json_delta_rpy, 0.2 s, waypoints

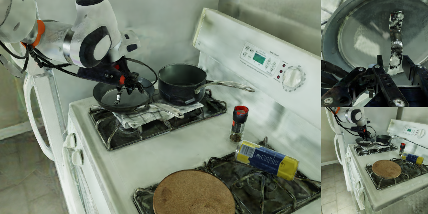R 637 345 86, 31 16 -94, -44 90 0, 36. Camera 216 -362 594, 51 63 -58, 78 -63 0

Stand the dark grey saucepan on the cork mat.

{"arm": {"position": {"x": -2.6, "y": -0.9, "z": 1.2}, "rotation": {"roll": -0.1, "pitch": 0.2, "yaw": 0.1}, "grip": 0.40}}
